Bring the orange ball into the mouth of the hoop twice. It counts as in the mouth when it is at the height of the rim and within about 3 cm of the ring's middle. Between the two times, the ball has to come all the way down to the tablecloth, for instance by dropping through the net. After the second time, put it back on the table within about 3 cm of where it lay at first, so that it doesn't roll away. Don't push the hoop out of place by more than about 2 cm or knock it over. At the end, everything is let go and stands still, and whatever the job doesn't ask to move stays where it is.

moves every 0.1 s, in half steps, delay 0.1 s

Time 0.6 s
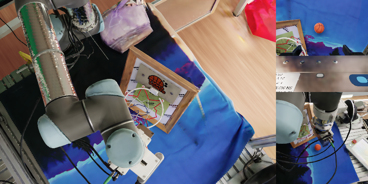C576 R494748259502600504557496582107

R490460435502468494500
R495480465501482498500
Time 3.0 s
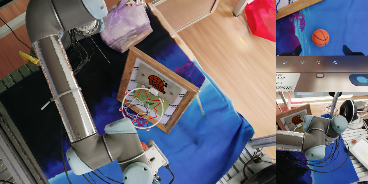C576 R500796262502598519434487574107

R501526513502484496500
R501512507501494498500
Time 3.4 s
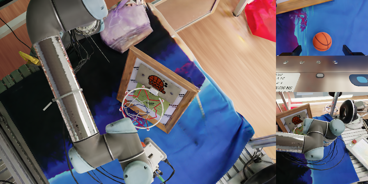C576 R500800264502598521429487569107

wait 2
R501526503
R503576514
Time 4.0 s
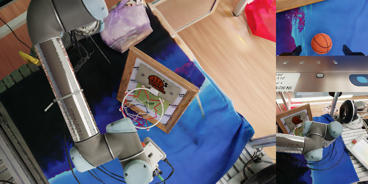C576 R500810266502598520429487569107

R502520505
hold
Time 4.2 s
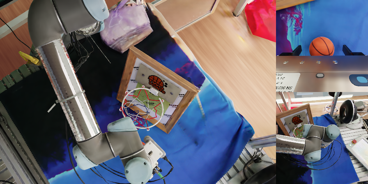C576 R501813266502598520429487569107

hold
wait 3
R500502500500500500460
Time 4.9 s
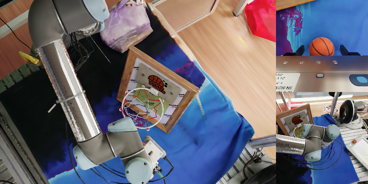C576 R501813266502598520429487569074

R499500502500500500464
R500500500500500500477
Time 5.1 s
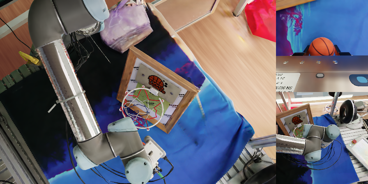C576 R501813267502598520429487569060

R500500500500500500479
R500500500500500500479
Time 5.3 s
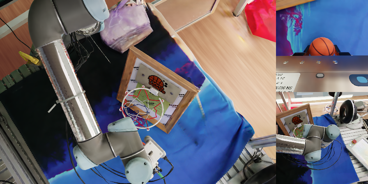C576 R501813267502598520429487569060

R500500500500500500479
R500472496497498501490
R499446491
R498402484493494501490
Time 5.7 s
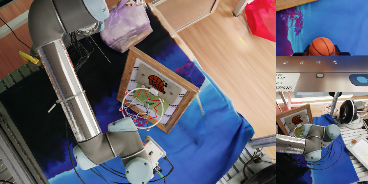C576 R501809266502598520429487569060

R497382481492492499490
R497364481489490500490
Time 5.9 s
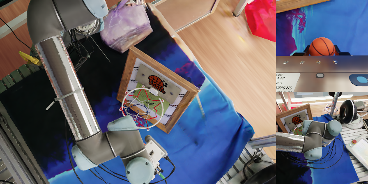C576 R500802265501598518428488568060

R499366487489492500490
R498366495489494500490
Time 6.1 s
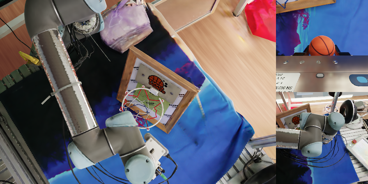C576 R500786263501599515425491566046

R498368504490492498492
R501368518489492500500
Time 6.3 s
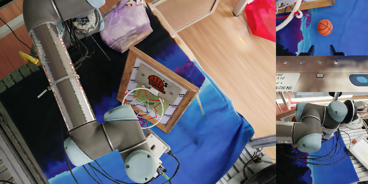C576 R500774263501599512424493564039

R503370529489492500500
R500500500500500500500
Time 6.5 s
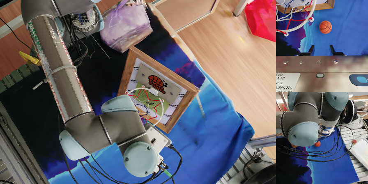C576 R501763266500600508422495562038

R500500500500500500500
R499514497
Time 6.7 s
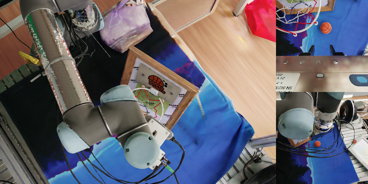C576 R501764265501600509422495563038

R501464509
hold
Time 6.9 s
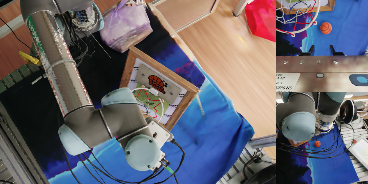C576 R501763266500600508422495562038

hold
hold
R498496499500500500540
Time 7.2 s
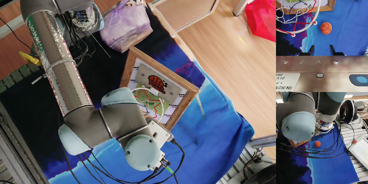C576 R501763266500600508422495562038

R500494500500500500540
R500494500500500500540
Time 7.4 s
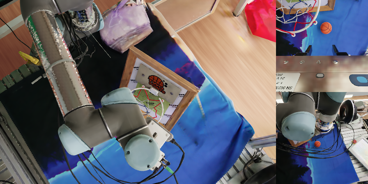C576 R501762266500600508422495562061

R500498500500500500536
R500500500500500500523
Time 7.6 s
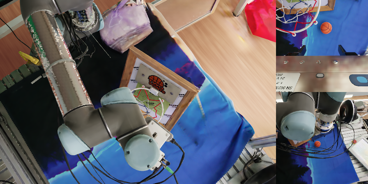C576 R501762266500600508422495562091

R500500500500500500509
hold
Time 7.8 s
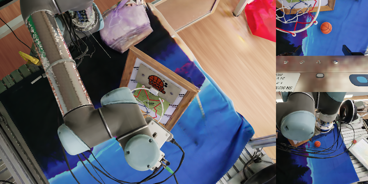C576 R501762266500600508422495562106

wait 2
R510552497509498493500
R527664498527492476500
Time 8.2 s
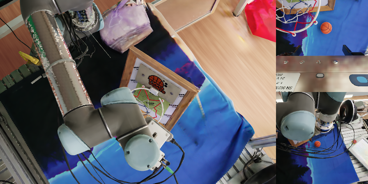C576 R501763266501600509422495562106

R536756508543488459500
R527732518538490459500
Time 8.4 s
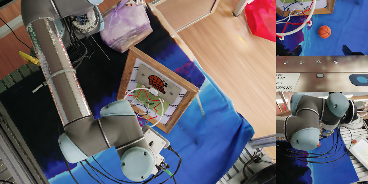C576 R504786266512597522419497559106

R514616512519496475500
R505532504505500493500
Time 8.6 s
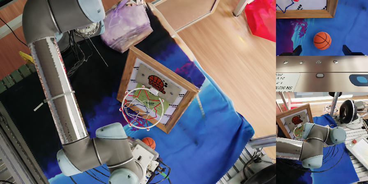C576 R506801267522593530418501557106

hold
hold
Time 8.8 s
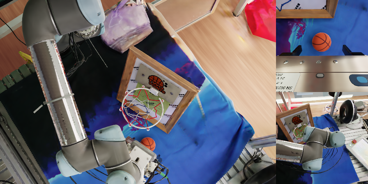C576 R506801267522593530418500557106

hold
hold
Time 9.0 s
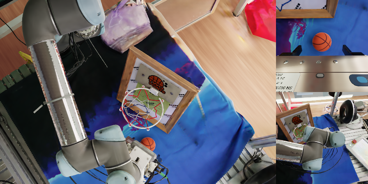C576 R506801267522593530418500557106

R508526507
R519572523
R521592532
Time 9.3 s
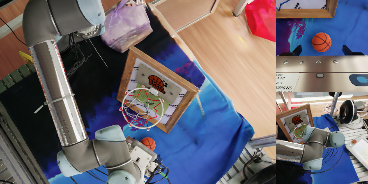C576 R507806268522593530418500557106

R513560522
R503518508
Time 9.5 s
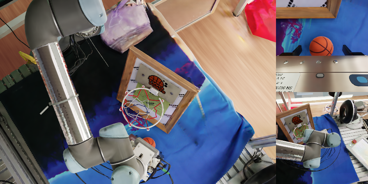C576 R509813271522593530418500557106

hold
hold
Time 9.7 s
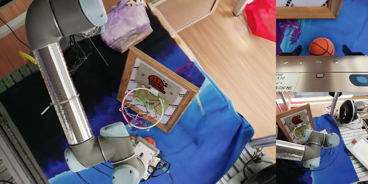C576 R509813271522593531418500557106

hold
R500500500500500500460
R500500500500500500460
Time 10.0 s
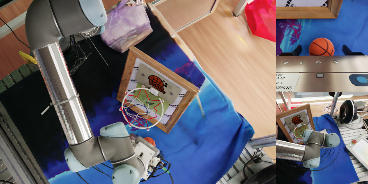C576 R509813271522593531418500557092

R500500500500500500460
R500500500500500500465
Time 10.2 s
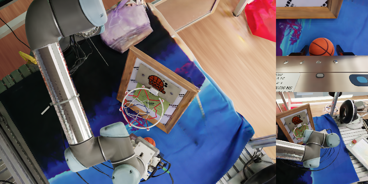C576 R509813271522593531418500557061

R500500500500500500477
R500500500500500500479
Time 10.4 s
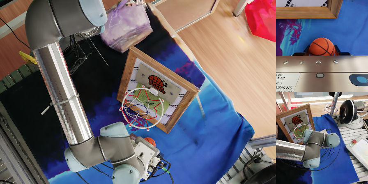C576 R509813271522593531418500557060

R500500500500500500479
R500500500500500500479
R501474492497500501490
R502448484495500502490
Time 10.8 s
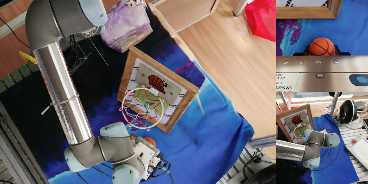C576 R509813271521593531418500557060

R502408475489500506490
R501386470487500510490
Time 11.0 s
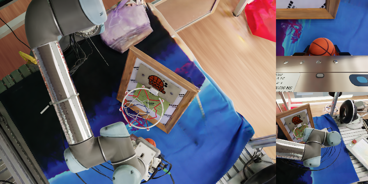C576 R509806269520594528418500557060

R501370470485500509490
R502370475485500509490
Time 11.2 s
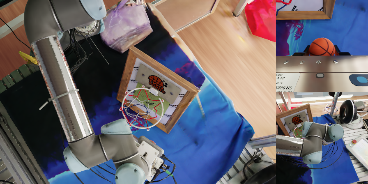C576 R509794266517596524418500557060

R500370485485500509490
R499370491485500509490
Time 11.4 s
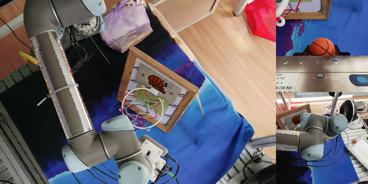C576 R509785265515597521418500557060

R496372509485500509490
R495372524485500509490
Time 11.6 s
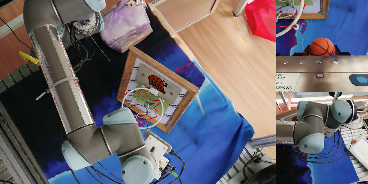C576 R509773264512598517418500557060

R490388556485500509490
R486402578485500509490
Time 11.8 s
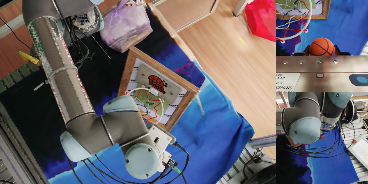C576 R508760268508599511418500557060

R483420601485498509490
R484426604485498511490
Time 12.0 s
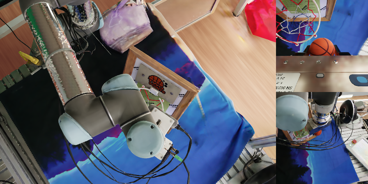C576 R507752277505600507418500557060

R486440594488500508490
R488448577489500506490
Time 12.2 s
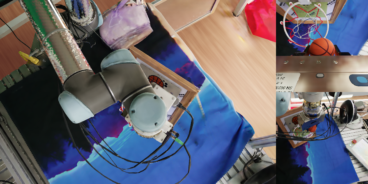C576 R506746286502600502418500557060

R492472542495500502490
R495486517
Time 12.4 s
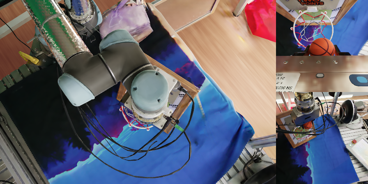C576 R505742291501600500418501557060

hold
hold
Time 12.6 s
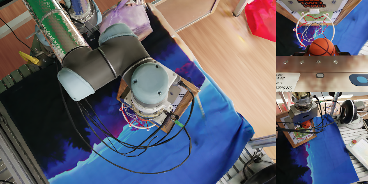C576 R505742292501600500418501557060

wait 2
R501514503
R500554511
